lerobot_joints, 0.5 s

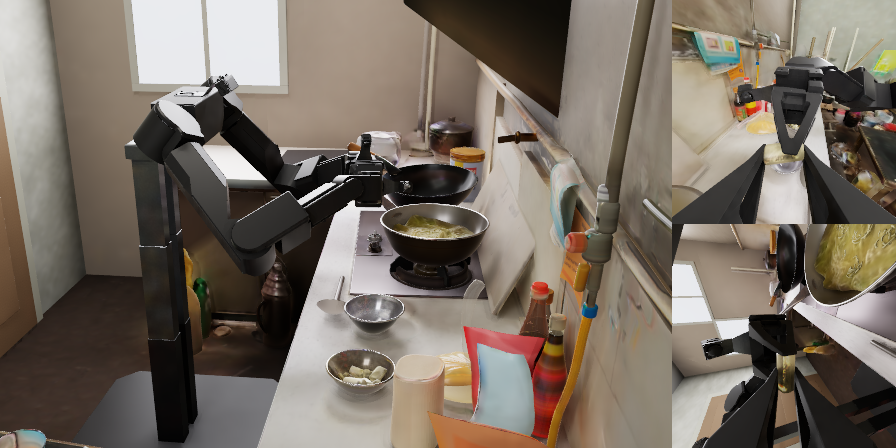R joints -51 32 40 -90 -130 -29 66, 467 -58 312, -9 96 -26, 2 -26 -96, 16. L joints 40 -16 -33 88 57 -37 -38, 471 -46 309, 23 -97 -10, -97 -24 4, 40. Camera 567 -1764 830, -10 93 -34, 99 11 0
{"right_j1.pos": -50.5, "right_j2.pos": 32.0, "right_j3.pos": 40.2, "right_j4.pos": -90.0, "right_j5.pos": -129.7, "right_j6.pos": -29.3, "right_j7.pos": 65.5, "right_grip.pos": 16, "left_j1.pos": 39.5, "left_j2.pos": -15.9, "left_j3.pos": -33.1, "left_j4.pos": 88.4, "left_j5.pos": 57.1, "left_j6.pos": -36.7, "left_j7.pos": -37.5, "left_grip.pos": 40}

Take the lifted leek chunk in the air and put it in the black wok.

{"right_j1.pos": -50.5, "right_j2.pos": 32.0, "right_j3.pos": 40.2, "right_j4.pos": -90.0, "right_j5.pos": -129.7, "right_j6.pos": -29.2, "right_j7.pos": 65.5, "right_grip.pos": 36, "left_j1.pos": 39.5, "left_j2.pos": -15.9, "left_j3.pos": -32.9, "left_j4.pos": 88.7, "left_j5.pos": 56.7, "left_j6.pos": -36.8, "left_j7.pos": -37.4, "left_grip.pos": 35}
